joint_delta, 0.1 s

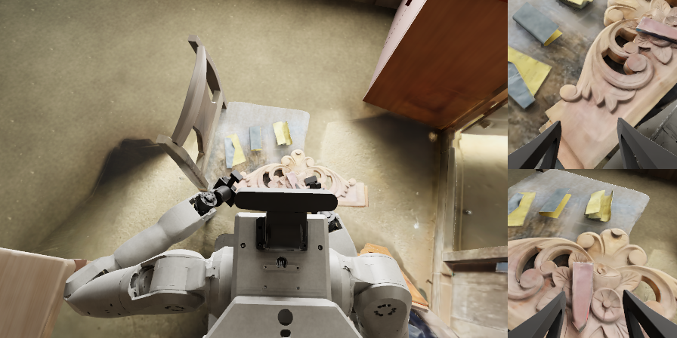R joints 37 -19 11 132 -8 -34 -1, 355 -135 110, 79 28 -55, 33 -94 0, 53. L joints -18 55 -29 -132 38 38 -8, 345 126 105, 51 -48 -71, -68 -73 0, 53. Camera 34 50 1290, 31 1 -95, 2 -100 -1

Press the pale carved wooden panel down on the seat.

done
